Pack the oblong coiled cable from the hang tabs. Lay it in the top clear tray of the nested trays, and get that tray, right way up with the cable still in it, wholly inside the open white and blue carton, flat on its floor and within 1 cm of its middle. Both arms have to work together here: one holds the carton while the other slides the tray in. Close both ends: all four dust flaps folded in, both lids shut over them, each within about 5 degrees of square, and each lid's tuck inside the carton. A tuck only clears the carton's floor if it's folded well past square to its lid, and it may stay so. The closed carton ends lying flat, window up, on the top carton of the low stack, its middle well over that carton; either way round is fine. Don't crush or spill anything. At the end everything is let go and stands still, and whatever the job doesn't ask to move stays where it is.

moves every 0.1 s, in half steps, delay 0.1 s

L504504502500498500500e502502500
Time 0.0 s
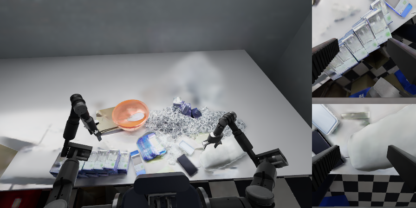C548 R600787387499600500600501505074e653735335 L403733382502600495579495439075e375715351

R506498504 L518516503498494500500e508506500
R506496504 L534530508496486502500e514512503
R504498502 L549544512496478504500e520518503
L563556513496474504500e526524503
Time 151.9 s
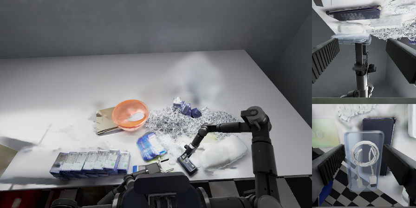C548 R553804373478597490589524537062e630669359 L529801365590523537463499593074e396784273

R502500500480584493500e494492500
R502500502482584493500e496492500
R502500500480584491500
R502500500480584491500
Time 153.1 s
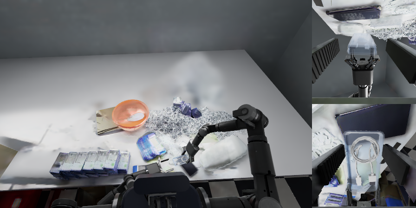C548 R553804374477597491536499407062e622661360 L529802365590523537463499593074e397784273

hold
L508498502502498502500
L516496505
L516494503502498500500
L514496503
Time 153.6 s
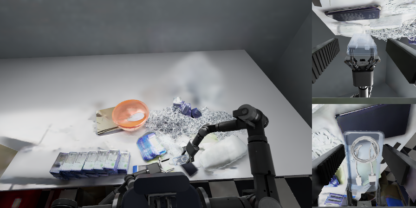C548 R553804374477597491536499407062e622661360 L531801365589524538462497592074e400784272

L514498503
L514500505
L512500505502500500500
L512498505
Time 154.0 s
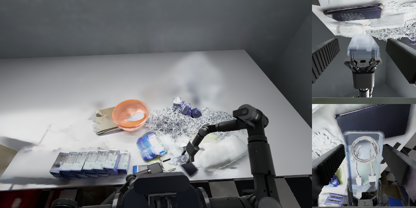C548 R553804374477597491536499407062e622661360 L533802366589524538461498592074e402784272

L510498504
L508500502
L508500502
L508500502
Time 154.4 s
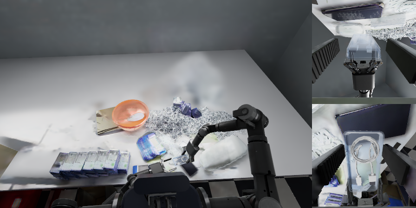C548 R553804374477597491536499407062e622661360 L535802366589524538461497592074e404784272

L508500504
L506500502
L506500502
L506500502
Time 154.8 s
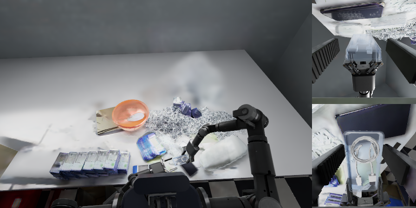C548 R553804374477597491536499407062e622661360 L536802367589524538461497592074e405784273

L506500502
L504500502
L504500502e494500510
L506500502
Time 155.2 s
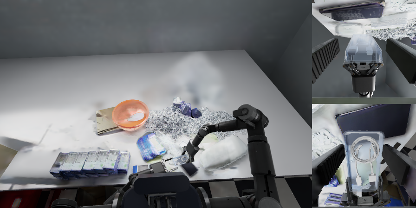C548 R553804374477597491536499407062e622661360 L538802367589523538461498592074e406784274

L506500500
L504500502
L504500502
L504500502
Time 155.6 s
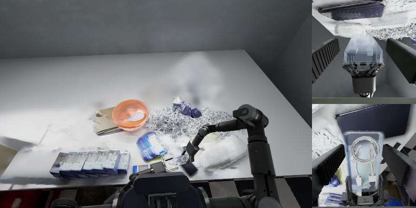C548 R553804374477597491536499407062e622661360 L538803367589524538461497592074e406784275

L506500500
hold
hold
hold
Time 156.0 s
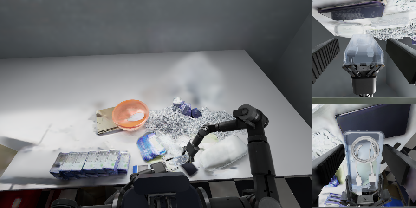C548 R553804374477597491536499407062e622661360 L539803368589524538461497592074e406784276

hold
hold
L500498500
L500494502500504500500
L502494500
L500496502502504502500
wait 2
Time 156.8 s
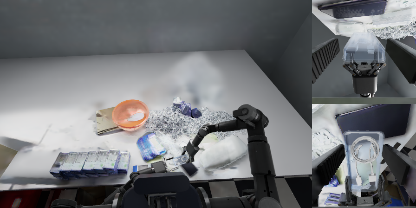C548 R553804374477597491536499407062e622661360 L539801368590524536464497593074e405784278

hold
hold
L500500500500500500491
L500500500500500500491
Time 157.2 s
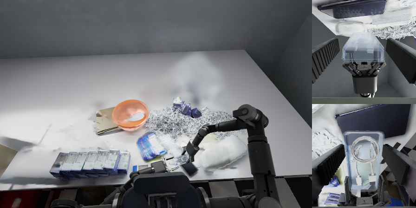C548 R553804374477597491536499407062e622661360 L539801368590524536464497593072e405784278

L500500500500500500482
L500500502500500500482
L500500500500500500482
L500500500500500500491
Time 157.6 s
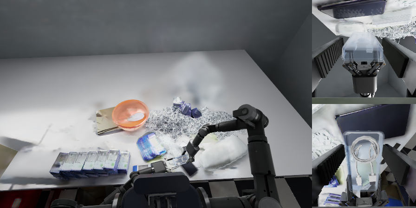C548 R554804374477597491536499407062e622661360 L539801368590524536464497593062e405784279

L500500500500500500491
L500500500500500500491
hold
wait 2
L500500500500500500514
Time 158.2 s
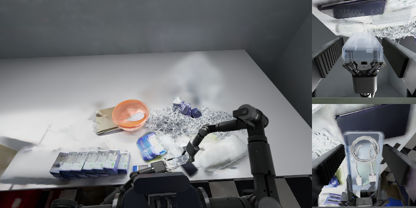C548 R554804374477597491536499407062e622661360 L539801368590524536464497593062e405784279

L500500500500500500507
L500500500500500500505
hold
hold
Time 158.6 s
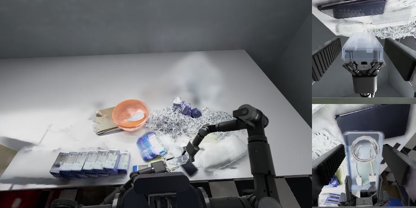C548 R554804374477597491536499407062e622661360 L539801368590524536464497593069e405784279

hold
hold
hold
L498500500
L498502500
L498506500
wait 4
L498500500500500500490
L500500500500500500490
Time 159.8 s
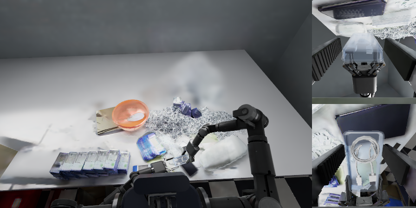C548 R554804374477597491536499407062e622661360 L539802368590524536464497593065e404784279

L500500500500500500481
L500500500500500500483
L500500500500500500484
L500500500500500500490
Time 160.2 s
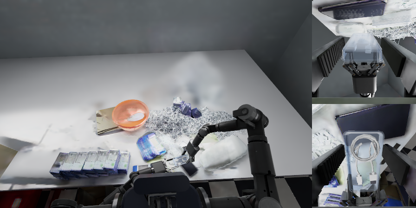C548 R554804374477597491536499407062e622661360 L539802368590524536464497593059e404784279

L500500500500500500490
L500498500500500500490
hold
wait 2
R500500500500500500514
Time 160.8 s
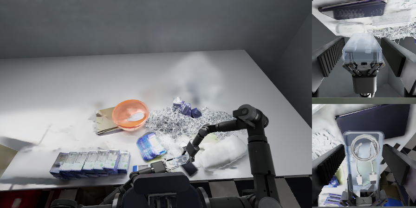C548 R554804374477597491536499407062e622661360 L539802368590524536464497593059e404784279

R500500500500500500514
R500500500500500500512
R500500500500500500505
hold
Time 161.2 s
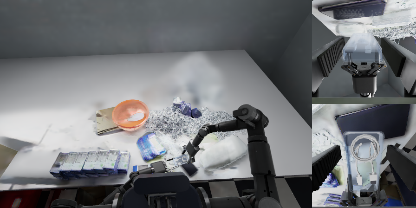C548 R554804374477597491536499407073e622660360 L539802368590524536464497593059e404784279

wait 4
R490496498
R478492493
R484494495
R484494493
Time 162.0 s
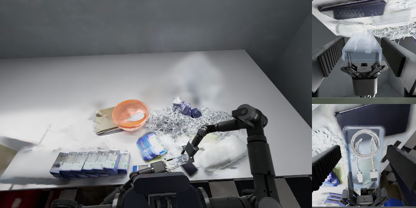C548 R551803373477597491536500407073e620659360 L539802368590524536464497593059e404784279

R478492491502500500500
R474492491
R476492491
R478494493
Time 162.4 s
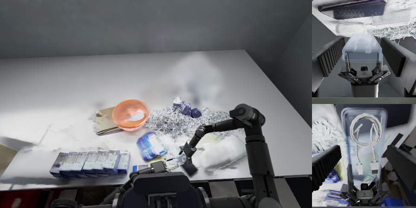C548 R547802371477597492535500406073e617658360 L539802368590524536464497593059e404784279

R480494493
R484494493
R486496495
R486496495
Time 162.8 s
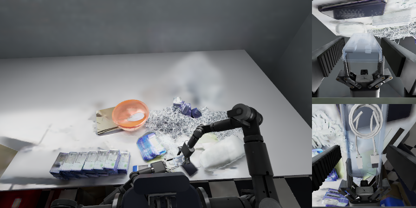C548 R544801370477597492536500407073e613656360 L539802368590524536464497593059e404784279

R486496493
R488498495
R488498495
R490498496
